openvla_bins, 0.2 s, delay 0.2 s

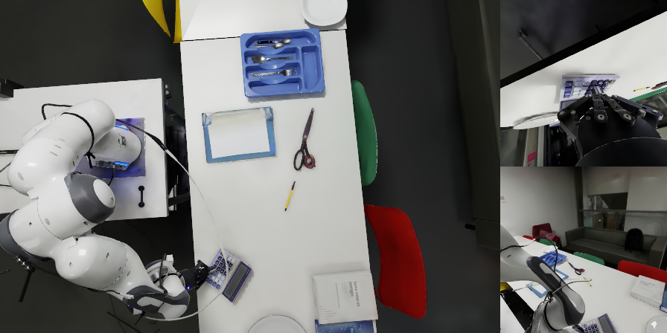R -154 422 1065, 65 0 76, 21 -96 -19, 0. Camera 1136, 1 -6 -100

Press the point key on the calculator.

128 128 133 128 128 127 0
